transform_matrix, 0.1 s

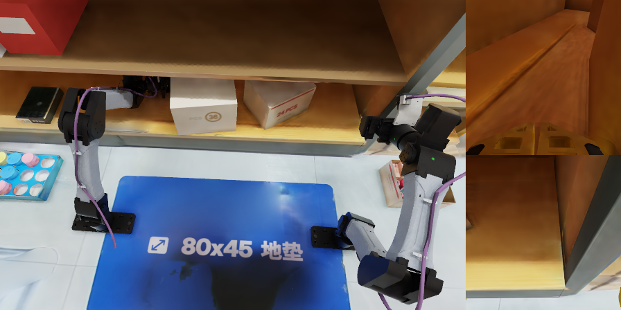R 272 -442 312, 85 1 -53, 2 -100 2, 93. L 528 199 155, 40 -91 -12, -91 -41 6, 0. Camera -195 -33 914, 47 2 -88, 7 -100 2
right matrix: 0.529 0.017 0.848 0.272 0.022 -1.000 0.006 -0.442 0.848 0.016 -0.529 0.312; gripper: 0.093
left matrix: 0.104 -0.911 0.399 0.528 -0.084 -0.408 -0.909 0.199 0.991 0.061 -0.119 0.155; gripper: 0.000

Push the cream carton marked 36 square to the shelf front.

right matrix: 0.528 0.017 0.849 0.272 0.022 -1.000 0.006 -0.442 0.849 0.016 -0.529 0.312
left matrix: 0.048 -0.933 0.356 0.499 -0.072 -0.359 -0.931 0.200 0.996 0.018 -0.085 0.179
